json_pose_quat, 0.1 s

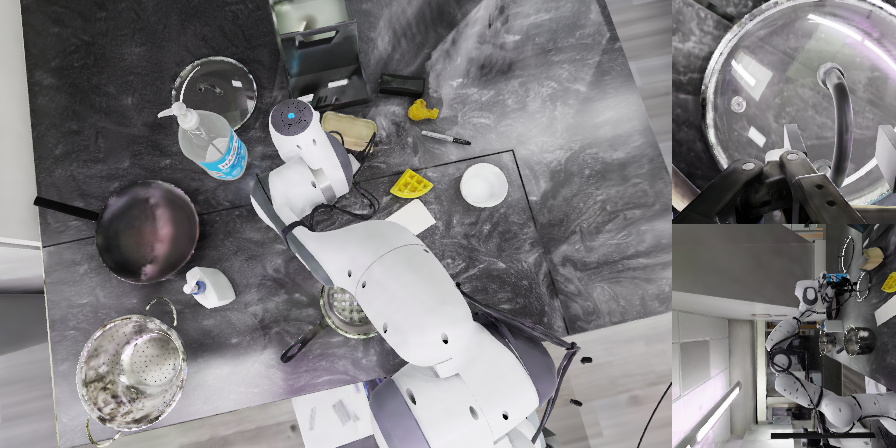R 629 164 62, 0 0 -100, -47 88 0, 44. Camera 364 145 935, 15 -2 -99, -23 -97 -2
{"arm": {"position": [0.629, 0.164, 0.062], "rotation": [0.001, 0.241, -0.970, 0.000], "gripper": 0.044}}

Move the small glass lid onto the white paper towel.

{"arm": {"position": [0.629, 0.163, 0.061], "rotation": [0.003, 0.238, -0.971, 0.000], "gripper": 0.040}}
